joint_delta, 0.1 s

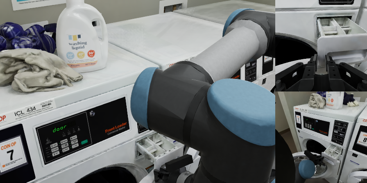R joints -249 -6 116 -58 32 -228, 426 -145 30, 91 1 -42, 1 -100 0, 17. Camera -271 348 797, 77 -44 -46, -50 -87 0

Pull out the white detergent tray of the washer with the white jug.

R487504501511494483492
